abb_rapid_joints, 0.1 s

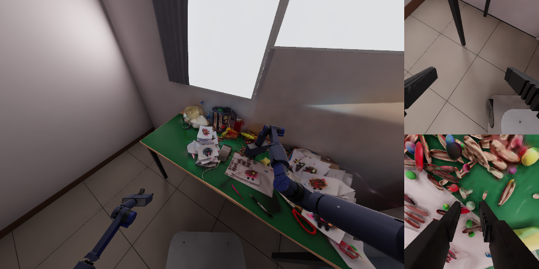R joints -31 100 123 -51 -29 85 -34, 687 -354 18, -1 -1 -100, 28 -96 0, 22. L joints 75 88 -78 -81 8 45 -17, 463 437 -138, 56 1 -83, 1 -100 0, 82. Base. Camera 176 -1 746, 72 3 -69, 2 -100 -2
T_ROB_R: MoveAbsJ [-30.6,100.5,123.4,-50.8,-29.4,85.3,-33.8], vmax, fine, tool0;
T_ROB_R: g_MoveTo 21.8;
T_ROB_L: MoveAbsJ [75.0,88.5,-78.4,-81.2,8.4,45.4,-16.8], vmax, fine, tool0;
T_ROB_L: g_MoveTo 82.0;
Set_base [0.0,0.0,0.0];

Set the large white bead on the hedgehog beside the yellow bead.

T_ROB_R: MoveAbsJ [-30.8,100.5,123.4,-51.0,-29.2,85.2,-33.7], vmax, fine, tool0;
T_ROB_R: g_MoveTo 16.0;
Set_base [-0.1,0.0,0.0];
